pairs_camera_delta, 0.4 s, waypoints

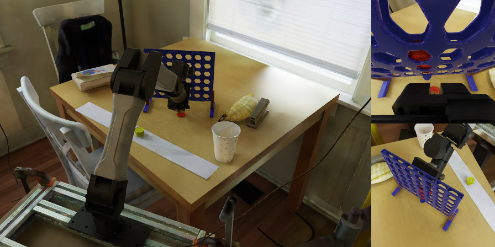R -18 -46 1264, 13 13 98, 98 11 -15, 0. Camera 726, 0 -81 -59

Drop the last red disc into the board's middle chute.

position x=+0 y=+7 z=+8 rotation rx=+0.7 ry=+0.2 rz=+0.1
